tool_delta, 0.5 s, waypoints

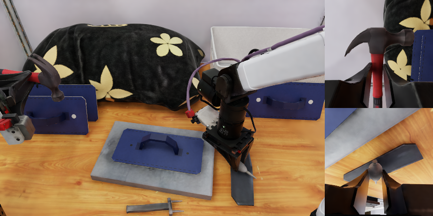R 181 523 373, 4 100 -1, 72 -2 70, 23. L -306 313 449, 69 1 72, 1 100 -2, 22. Camera 549, -1 67 75, 100 2 0

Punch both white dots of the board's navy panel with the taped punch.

R491496505503495500540 L500500500500500501478
